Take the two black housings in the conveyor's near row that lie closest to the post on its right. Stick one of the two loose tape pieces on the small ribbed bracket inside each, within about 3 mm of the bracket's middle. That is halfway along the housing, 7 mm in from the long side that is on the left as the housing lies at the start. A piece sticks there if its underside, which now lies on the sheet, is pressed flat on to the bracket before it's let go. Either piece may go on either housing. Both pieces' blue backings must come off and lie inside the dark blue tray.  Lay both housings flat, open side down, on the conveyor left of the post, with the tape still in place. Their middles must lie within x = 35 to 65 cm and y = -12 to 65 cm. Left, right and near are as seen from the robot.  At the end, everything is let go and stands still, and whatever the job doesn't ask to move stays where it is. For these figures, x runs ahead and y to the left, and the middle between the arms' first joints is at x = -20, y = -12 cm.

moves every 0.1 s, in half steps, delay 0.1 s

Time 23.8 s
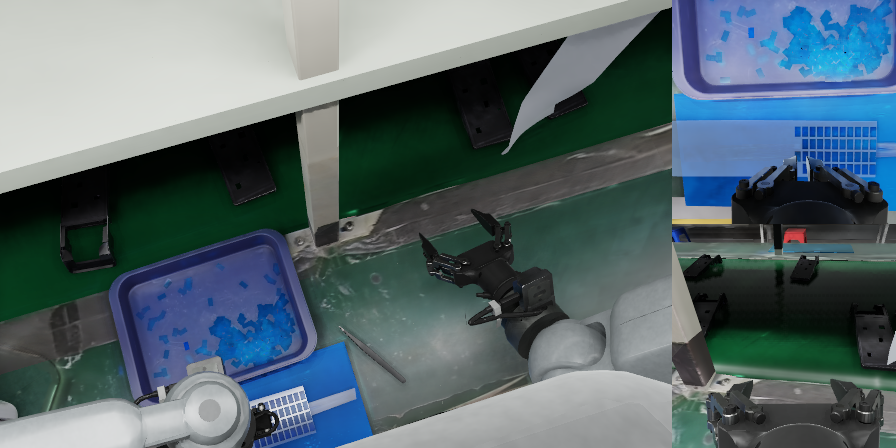C572 R549748340470554579594500535089e626636292 L469764258501600501595498530013e383662239

R585538566508520502500 L496502501
R563534554506512500500
R536520540506506500500
R522516525e505516489
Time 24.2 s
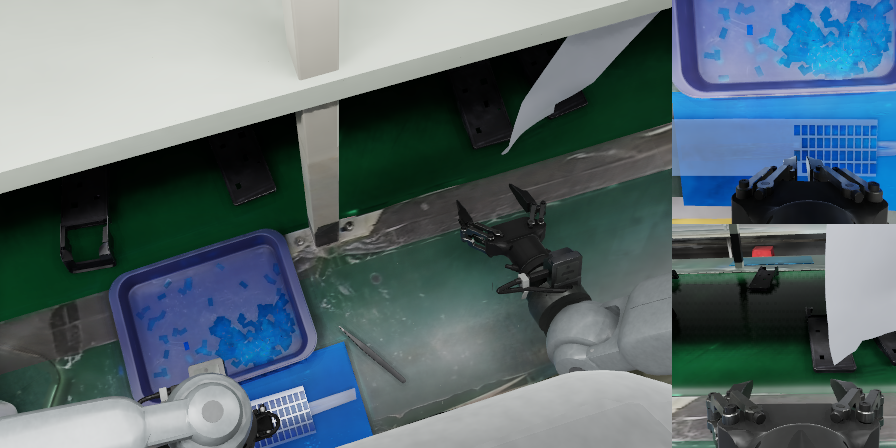C572 R560753350476549584596500527089e627638290 L469764258501600501595499530013e383661241

R508510509e509512484 Le501486517
R514506502 Le502488515
R509506496
R507504498
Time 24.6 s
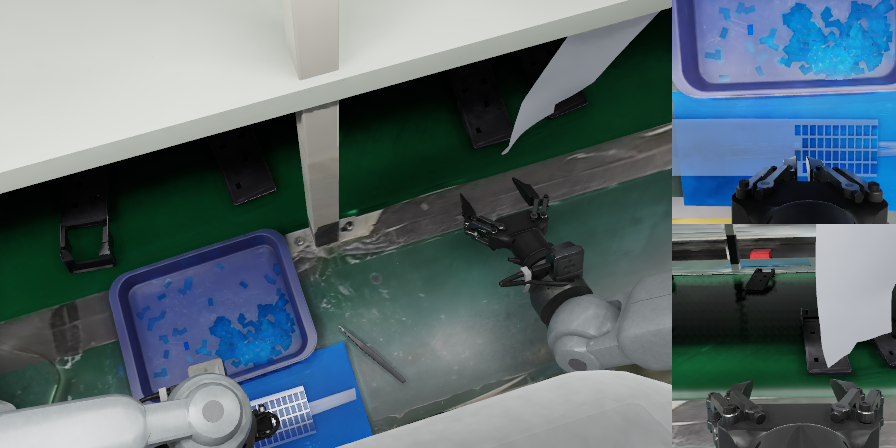C572 R560753352476549584596500528089e628640289 L469764258501600501595499530013e383660243

R507504498
R504504499
R504502499
hold
hold
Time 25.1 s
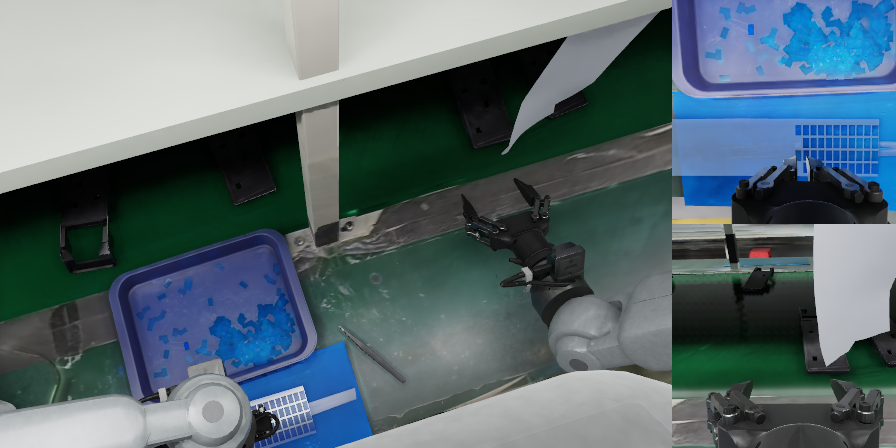C572 R561754351476549584596500527089e628640289 L468764258501600501595499530013e383660243

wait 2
R504504507 L499510498
R508508517502502501500 L497520495
R515512540 L496526493
R520520554504500501500e499516496 L497528495
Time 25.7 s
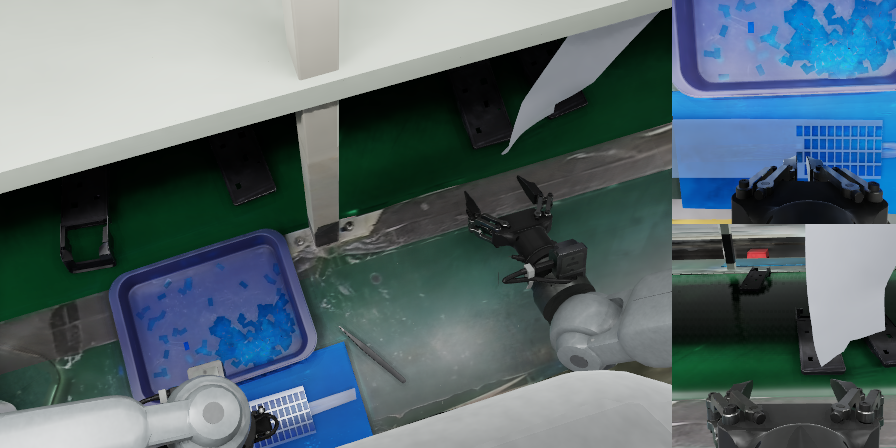C572 R562756355477549584596500526089e627641289 L468767258501600501595499530013e384660242

R528528581506500502500e494526498 L499522498
R540542593506500502500 L499516498
R529546594506500500500 L501510498
R515550586 L501506498e503496511
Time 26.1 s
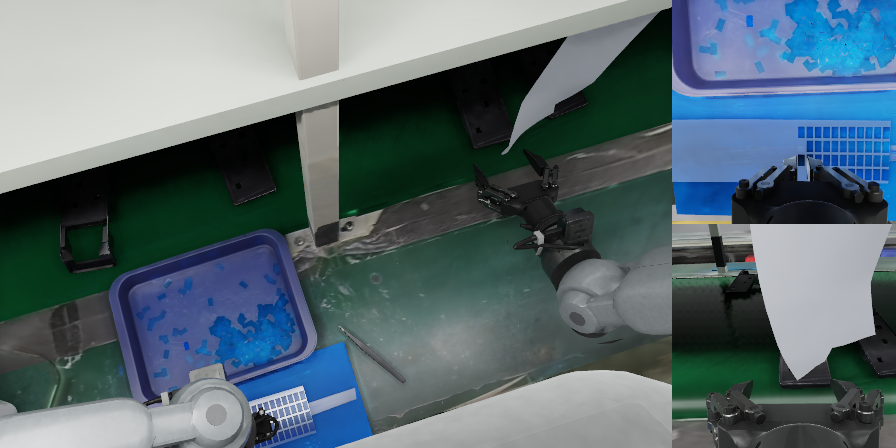C572 R569763372477546586597500526089e625647291 L468770258501600501595499530013e384661243

R496546565504498499500e472554511 L501506498500500500494e505494512
R488540549e479554500 L499506498498500499494
R492538527 L499504498
R489532522 L501504498
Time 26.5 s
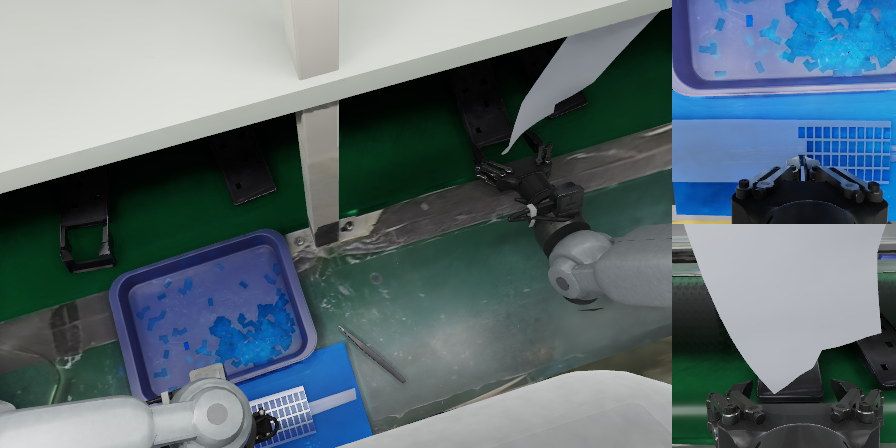C572 R569771383476544586596500527089e620655294 L468770258501600501595499530007e384660244

R488522519 L501490498
R489518516e497526489 L501478498
R493510508500500500467e506522481 L501468498
R500504500499500502467 L502464501
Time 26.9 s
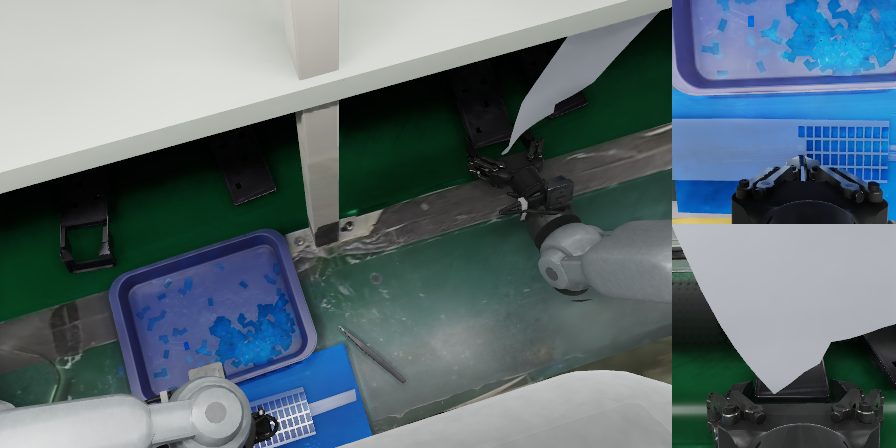C572 R567775386476544586596500527080e618659293 L468767257501600500595499530006e384659244

R501502498499500502476 L502478501
R502500501500500500480 L502492501
R502500501500500500480
R502500501500500500480
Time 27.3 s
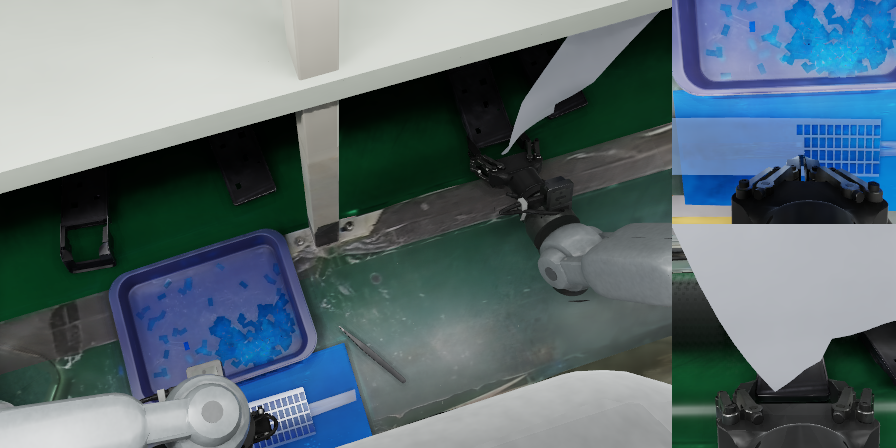C572 R567775386475544586596500528077e618660292 L468764257501600500595499530006e383658244

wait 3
R498494493500502500490 L498496499
R496488486502504501490 L498494499
R480474463505506504490 L498490501503498497500
R470466445507508506490e517504476 L495486503504498495500
R458478436506508508490e515518471 L491480502505496491500
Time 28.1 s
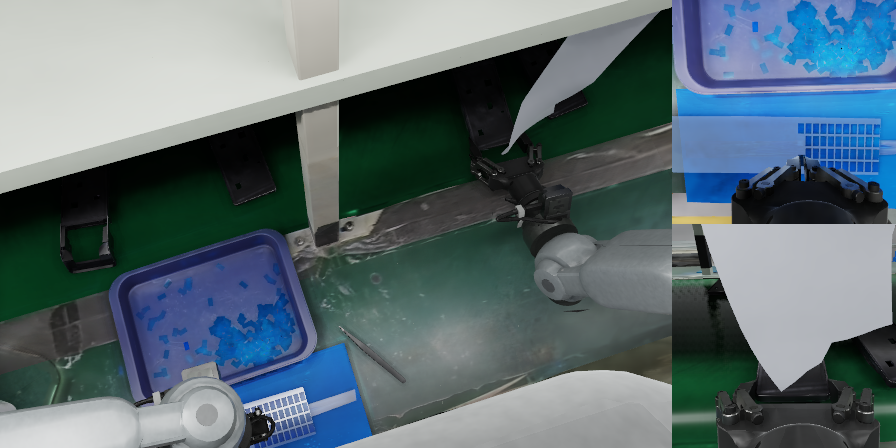C572 R565769379480540589598500521077e620661290 L467762257504600502595496531006e380655239

R461486441507508510490 L491474504505496489500
R452494451505502510490 L489468503505496489500
R449498460506500508490 L491464504506494485500
R446492470504496507490e502530471 L488458505507492483500
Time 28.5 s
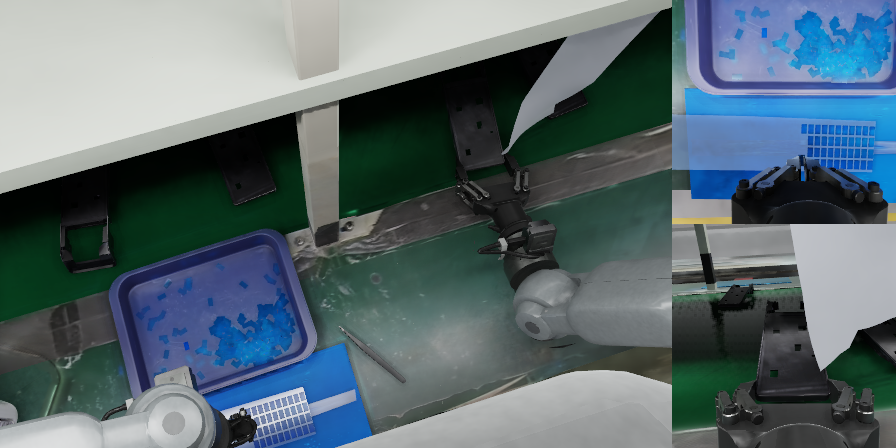C572 R558767371481534592598503519077e621664287 L465757258512599506593487534006e375650229

R444492469500492506490 L486454506509492482500
R451482467498490501490 L487448509511490478500
R457478461496488499490 L487446509511488476500
R466468438494486498490e534476470 L489440516512488474500
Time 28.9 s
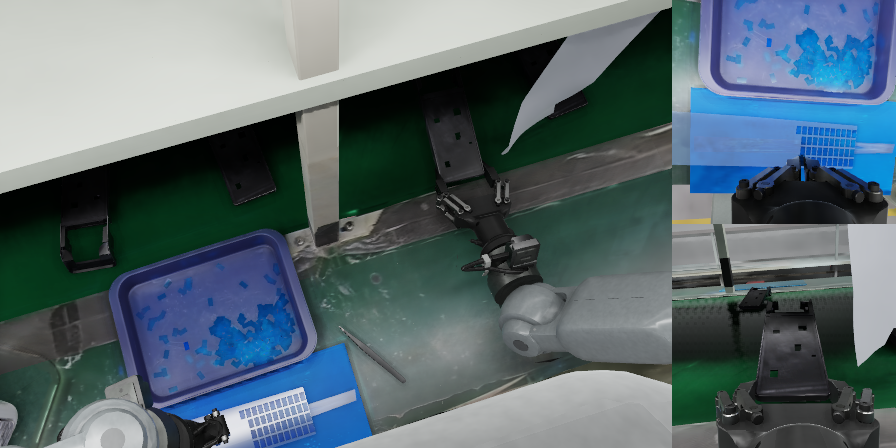C572 R549766364475536590597505525077e623665283 L463747259527595514587470540006e370640210

R473462419492484498490e544462463 L491438516512488474500
R488458390490480499490 L492440521514486473500
R495454376489476501490 L496442522515486471500
R505454368488474505490 L498446527512486472500
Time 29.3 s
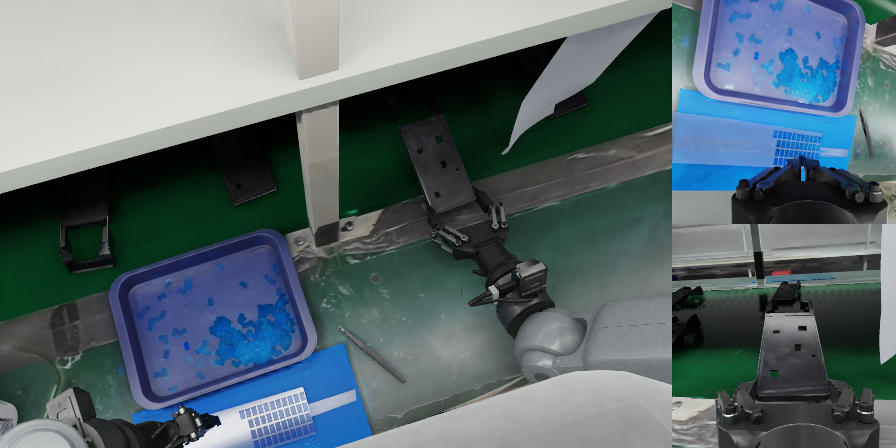C572 R545757344462541583592506539077e631655277 L462734263544586526574449543006e371632190

R509452367487472509490 L502448530512486472500
R515450369483468516490 L503452532512486472500
R517448372479468521490 L503456532512484474500
R519450385474470524490 L506456535512486474500
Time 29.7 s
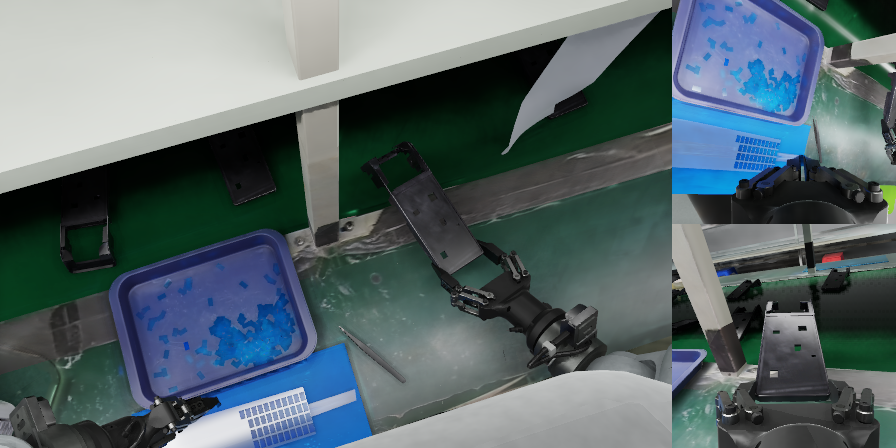C572 R545748317439544566579522558077e638637271 L464723269558572538557431544006e373628179

R510450395471470529490 L509456534512486472500
R494450415468474532490 L508462529510486474500
R480454434466478532490 L507466527509486476500
R454454445459484534490 L507470525509488478500
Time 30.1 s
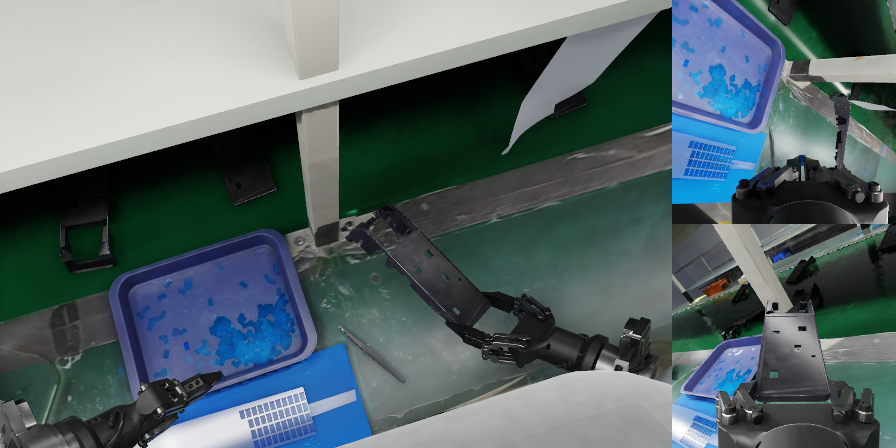C572 R542739296418542539557555561077e640624267 L467713276566556550538417542006e374627176

R437452452450488535490 L506474523508490479500
R418452459447492539490 L510482524505492483500
R408452467447498541490 L514486523504494487500
R401454467445502540490 L517492522505496489500
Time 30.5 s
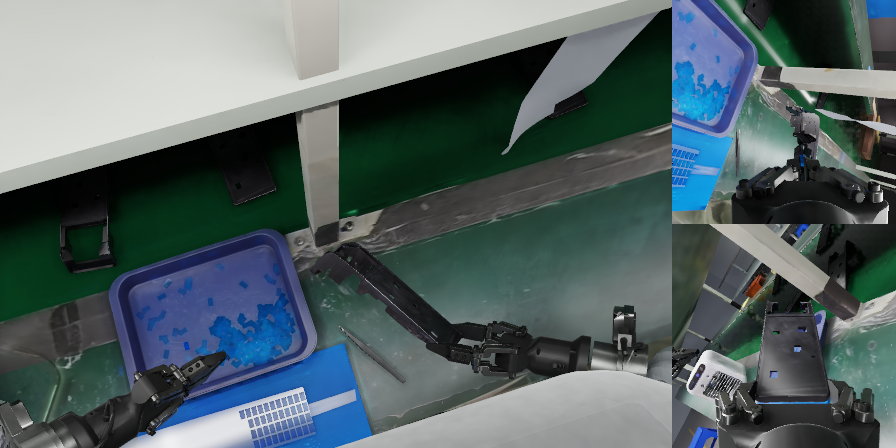C572 R527730286406529519533590529077e640629268 L469707282570543557523411539006e373628179

R401456469445504540490 L519496522503496490500
R397454468444506542490 L519502520500496492500
R397458468444508542490 L522504519502498494500
R408464467447508539490 L522510519
